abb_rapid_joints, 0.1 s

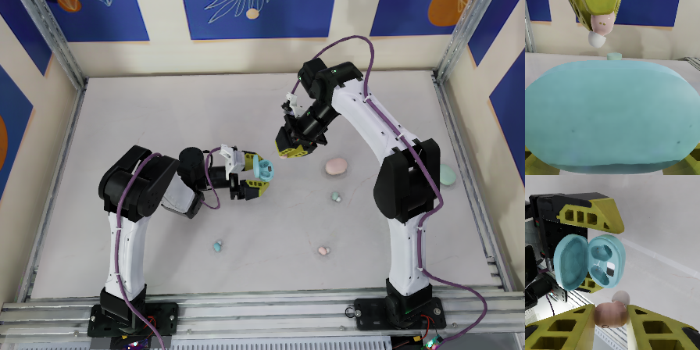R joints 24 120 115 -81 -34 14, 344 -53 169, -17 55 -82, 15 -81 -57, 20. L joints -23 125 45 78 62 0, 330 -2 96, 8 -100 -3, -100 -8 4, 58. Camera -179 -1 959, 51 0 -86, -2 -100 -2
T_ROB_R: MoveAbsJ [24.0,119.7,114.8,-80.5,-34.1,14.0], vmax, fine, tool0;
T_ROB_R: g_MoveTo 19.8;
T_ROB_L: MoveAbsJ [-23.4,124.9,44.6,78.2,61.9,0.3], vmax, fine, tool0;
T_ROB_L: g_MoveTo 57.7;

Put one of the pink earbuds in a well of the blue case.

T_ROB_R: MoveAbsJ [24.2,121.3,115.3,-79.1,-39.4,12.9], vmax, fine, tool0;
T_ROB_R: g_MoveTo 17.4;
T_ROB_L: g_MoveTo 49.1;
